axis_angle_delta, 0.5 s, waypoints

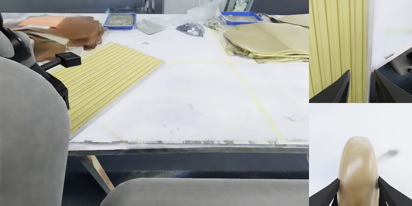R 458 -626 48, 56 -25 -79, -40 -92 0, 42. L 345 311 111, 17 -10 -98, -57 -82 -2, 32. Base. Camera 65 61 413, 69 0 -72, 1 -100 1

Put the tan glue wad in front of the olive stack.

right position: 6.0 2.0 1.0; rotation: -0.43 0.24 0.87 2.7; gripper: 3.6
left position: 0.1 0.1 0.0; rotation: -0.41 0.01 -0.91 0.2; gripper: 3.2
base: 0.0 0.0 0.0
